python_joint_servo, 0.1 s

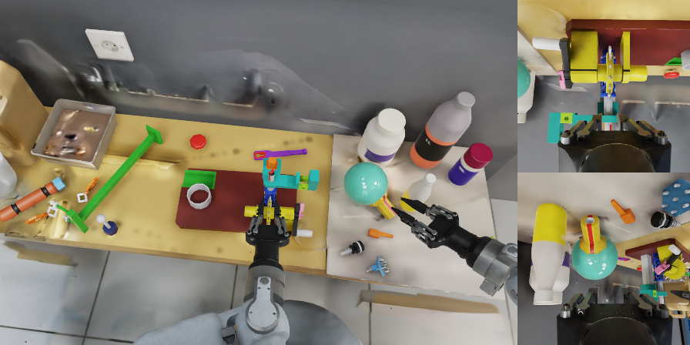R joints 40 -28 -115 104 -122 -20 29, 359 -395 146, 82 46 -34, -49 87 2, 32. L joints 39 -69 55 -111 137 -8 71, 439 -111 146, 92 -27 -27, 28 96 -1, 24. Camera 84 -4 991, 45 -10 -89, -23 -97 0
right.servo_j([0.698, -0.487, -2.004, 1.816, -2.122, -0.342, 0.506])
right.gripper.move(0.032)
left.servo_j([0.681, -1.210, 0.959, -1.945, 2.395, -0.133, 1.231])
left.gripper.move(0.024)

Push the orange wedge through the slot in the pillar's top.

right.servo_j([0.764, -0.416, -2.114, 1.632, -2.140, -0.519, 0.651])
left.gripper.move(0.023)
